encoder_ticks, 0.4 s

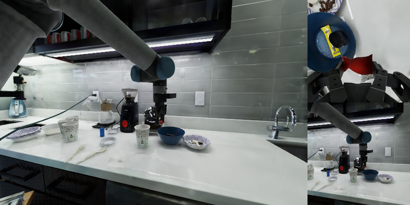R joints -177 -63 90 -118 -90 65, 637 165 149, 1 0 -100, -89 -46 -1, 54. Camera 307 -313 310, 52 85 -10, 85 -52 0
31,1334,3074,708,1025,2790,54

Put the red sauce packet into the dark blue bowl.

68,1508,2905,706,1025,2741,54
